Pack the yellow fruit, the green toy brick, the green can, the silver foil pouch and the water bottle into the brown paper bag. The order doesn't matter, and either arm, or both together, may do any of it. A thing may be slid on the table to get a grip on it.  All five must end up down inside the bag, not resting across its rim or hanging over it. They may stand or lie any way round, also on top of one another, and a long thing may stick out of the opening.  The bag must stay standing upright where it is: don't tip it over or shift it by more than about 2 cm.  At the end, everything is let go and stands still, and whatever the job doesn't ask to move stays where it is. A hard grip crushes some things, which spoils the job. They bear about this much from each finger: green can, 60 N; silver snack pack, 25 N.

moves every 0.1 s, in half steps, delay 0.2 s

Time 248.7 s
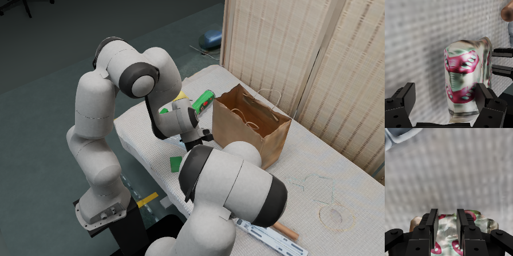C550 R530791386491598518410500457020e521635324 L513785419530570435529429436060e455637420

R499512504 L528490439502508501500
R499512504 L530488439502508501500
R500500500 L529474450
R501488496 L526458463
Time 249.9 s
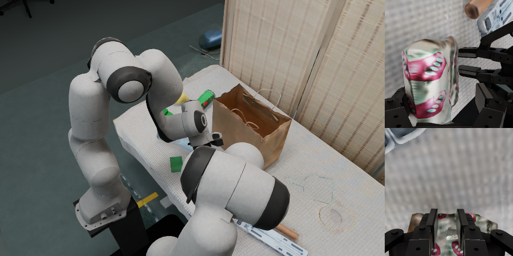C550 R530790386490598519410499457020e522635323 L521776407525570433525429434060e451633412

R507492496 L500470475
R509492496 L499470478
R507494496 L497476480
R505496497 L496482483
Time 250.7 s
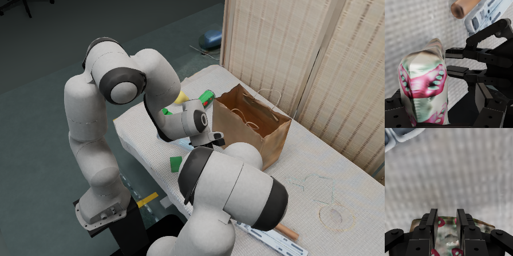C550 R530789386490598518410499456020e521634322 L522772404525570433524428435052e448631409

L498492492
L500496498
hold
L503504503
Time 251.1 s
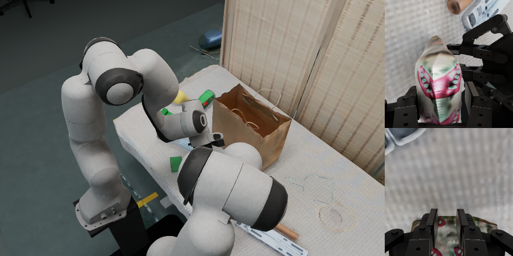C550 R530789385490598518410499457020e520634322 L521771402525570433525429435040e447630408

L503506503
L504506501
L504504501
L504504501498498500490
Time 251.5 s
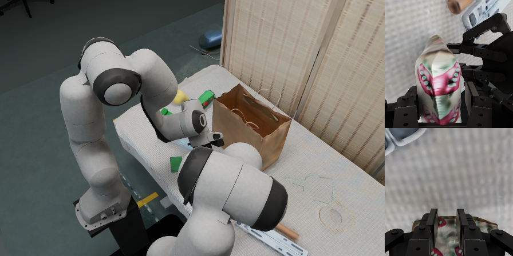C550 R531789385490598518410499457020e520634322 L520771403525571434525429434040e446630407

L504504499498498500490
L504504499498498500490
L502504500
L502504500
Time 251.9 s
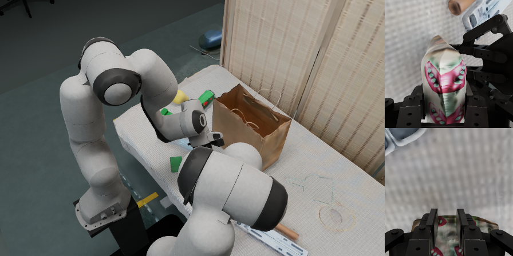C550 R531789385490598518410499457020e520634322 L521771403526571434526429434030e446630407

L502504500
L502504500
L502504500
L502504500
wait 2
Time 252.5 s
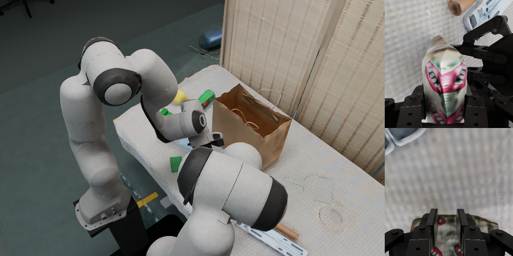C550 R530789385490598518410499457020e520634322 L521771403526571434526429434030e446630407

hold
hold
L504500501
L504500501
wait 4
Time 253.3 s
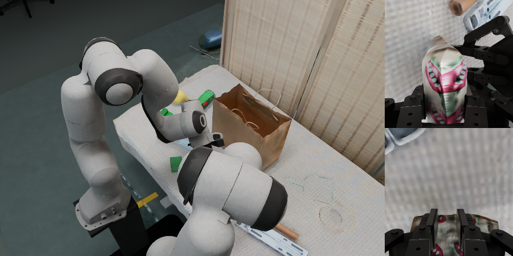C550 R530789386491598518410499457020e520634322 L521771403526571434527429435030e447630408

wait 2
R509480487 L496476507
R516460475 L492456516
R530430455 L486422528
R543404434 L479392538502502501500
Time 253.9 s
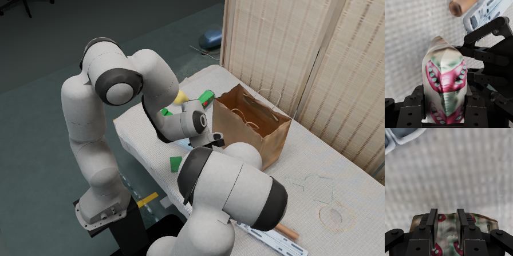C550 R531788386490598519410499457020e518633320 L522771403526570434526429435030e446630407

R548380418496496493500e216452443 L475360548507498504500
R545364406491492488500e156478450 L471340550512496507500
R531344416489486482500e126514445 L473326548517494510500
R520370439491488480500e198530454 L473368532516494508500
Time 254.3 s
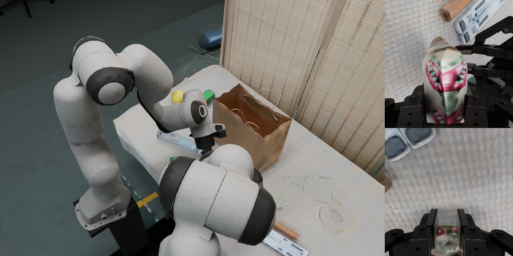C550 R535776381484596521410494457020e502629312 L522757409524571434527429434030e437627404

R508362451492488477500 L472370530519492510500
R495364454493486479500 L470370530520492514500
R489358449492486485500 L472356538521492517500
R493348446493484487500 L476340545525490518500
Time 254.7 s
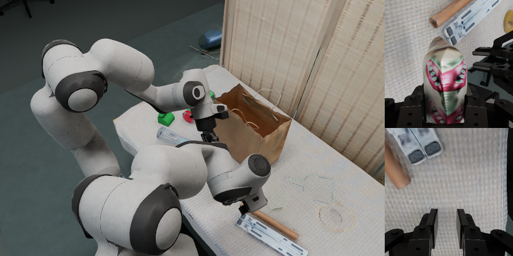C550 R537758376489598516412498452020e468630306 L522739413524576439530434431030e425625396

R494342450493484487500 L479334549527488518500
R501340456491482488500 L485338555530488519500
R507342463491482488500 L490344560532486519500
R530352470489478490540 L505360579534484522500
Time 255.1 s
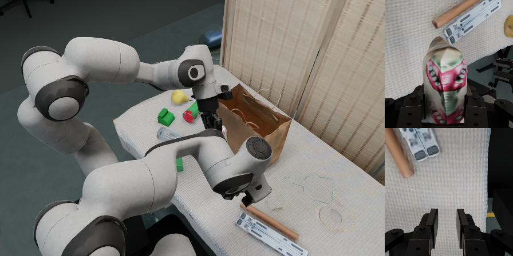C550 R536735371492599512417500444020e448638297 L522717419520583447537444426030e416625389

R549360475488476493540e516488508 L519372594535484524500
R570394483488476495540e546466526 L529404598533484523500
R584426491489478499540 L537432598528486522500
R591454500490480502539 L543458598524486521500
